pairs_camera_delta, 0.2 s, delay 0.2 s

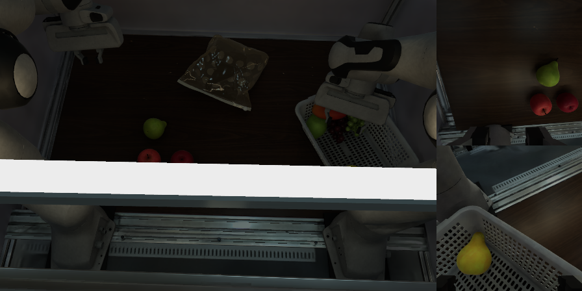R 361 -60 1116, -17 87 47, -88 -35 33, 76. L -357 -241 1096, 9 81 58, 100 -5 -8, 27. Camera 1150, 2 -45 -89

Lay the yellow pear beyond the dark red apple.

R: position x=+70 y=+54 z=+46 rotation rx=-6.3 ry=-5.0 rz=-1.5 grip=+1 | L: grip=+1
